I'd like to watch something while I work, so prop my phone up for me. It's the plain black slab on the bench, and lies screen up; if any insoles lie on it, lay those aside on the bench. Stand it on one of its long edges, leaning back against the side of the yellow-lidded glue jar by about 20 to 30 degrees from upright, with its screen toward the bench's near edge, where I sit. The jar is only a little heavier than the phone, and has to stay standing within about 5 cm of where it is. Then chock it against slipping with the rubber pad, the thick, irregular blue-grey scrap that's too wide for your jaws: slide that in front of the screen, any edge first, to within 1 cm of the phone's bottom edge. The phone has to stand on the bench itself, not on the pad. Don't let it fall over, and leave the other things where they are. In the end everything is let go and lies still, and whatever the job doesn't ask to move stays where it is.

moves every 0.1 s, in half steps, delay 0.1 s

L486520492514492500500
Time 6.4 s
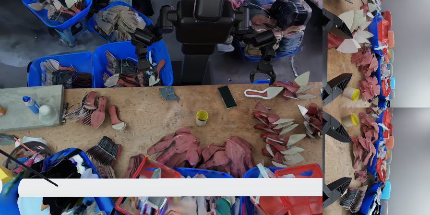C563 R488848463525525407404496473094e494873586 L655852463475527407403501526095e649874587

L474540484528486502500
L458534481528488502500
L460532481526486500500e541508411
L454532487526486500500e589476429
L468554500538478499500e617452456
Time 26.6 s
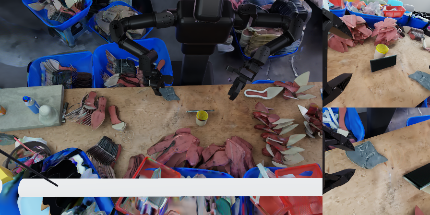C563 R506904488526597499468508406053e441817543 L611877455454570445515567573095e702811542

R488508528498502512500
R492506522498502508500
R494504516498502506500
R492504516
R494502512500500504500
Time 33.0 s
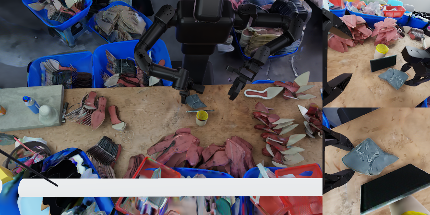C563 R549915477511599496464500407055e477824496 L611877455454570445515567573095e702811542

R512498492
R514500492
R514500492
R512498492e512480490
R508498494e508476490
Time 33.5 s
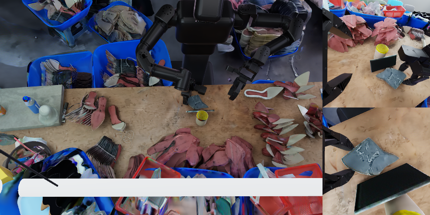C563 R552915475511599496464500407055e480823493 L611877455454570445515567573095e702811542

R502498496
hold
hold
hold
R496500500500500500519
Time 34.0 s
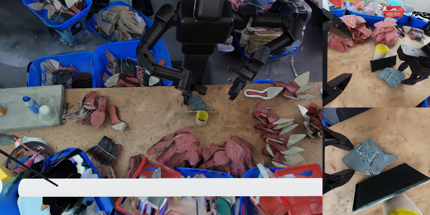C563 R552915475511599496464500407055e480819493 L611877455454570445515567573095e702811542

R492500502500500500519
R470464510500500498535
R450426519500500498526
R442410509494500486517
R442412505488500474507
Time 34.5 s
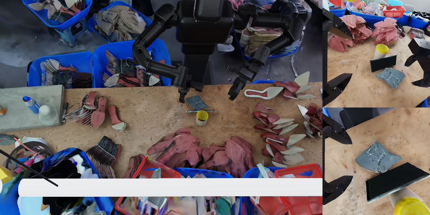C563 R545906477513599496464501407090e473815496 L611877455454570445515567573095e702811542

R462448507492500482500
R492482506498500494500
R502498504
hold
hold
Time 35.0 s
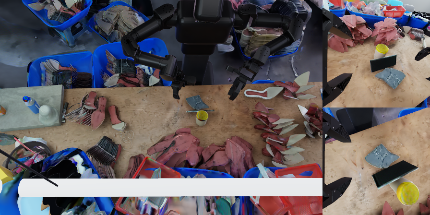C563 R539897478523597492464501407094e460811507 L611877455454570445515567573095e702811542

hold
hold
hold
hold
hold
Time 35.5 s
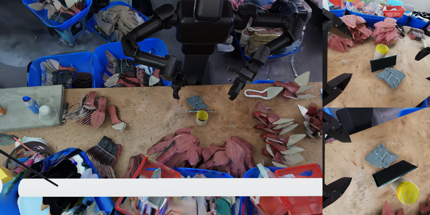C563 R539897478523597492464501407094e459811507 L611877455454570445515567573095e702811542

hold
hold
hold
hold
hold
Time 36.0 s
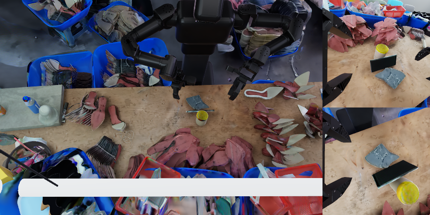C563 R539897478523597492464501407094e459811507 L611877455454570445515567573095e702811542

hold
hold
hold
hold
hold
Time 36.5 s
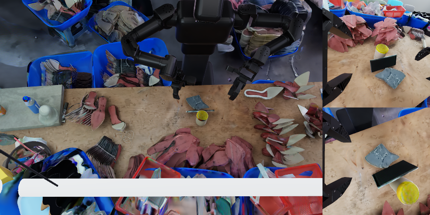C563 R539897478523597492464501407094e459811507 L611877455454570445515567573095e702811542

done
